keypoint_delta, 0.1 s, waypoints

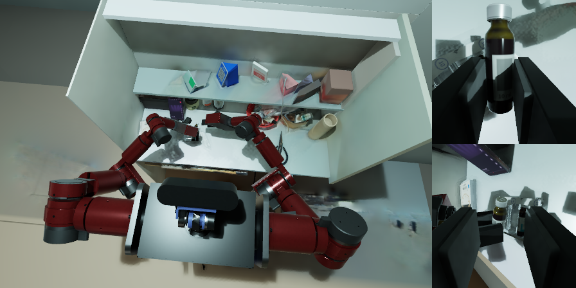R -25 1051 513, -73 64 26, 67 73 9, 30. L -96 1097 496, 52 83 21, 80 -38 -48, 17. Camera 1184, 2 93 36, 100 -2 0

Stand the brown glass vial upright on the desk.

R498499503496497497502503498 L497500498508491506518488506
